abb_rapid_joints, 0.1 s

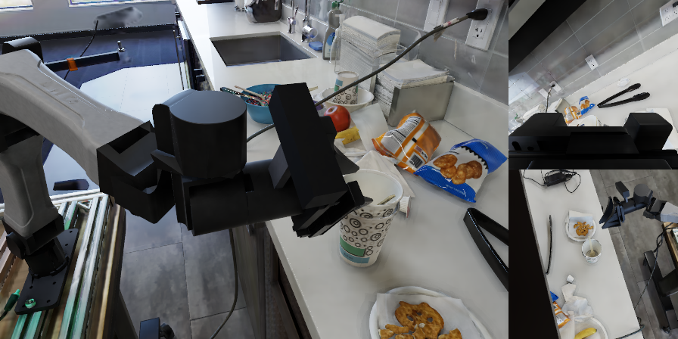R joints -43 110 91 14 -48 29, 485 -253 204, 99 10 -5, 6 -84 -53, 38. Camera 311 -540 445, 16 82 -56, 98 -22 -3
MoveAbsJ [-42.5,109.8,91.5,13.9,-48.3,29.1], vmax, fine, tool0;
g_MoveTo 37.8;

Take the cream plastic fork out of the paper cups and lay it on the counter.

MoveAbsJ [-42.9,111.0,91.3,14.3,-48.7,29.7], vmax, fine, tool0;
g_MoveTo 37.7;
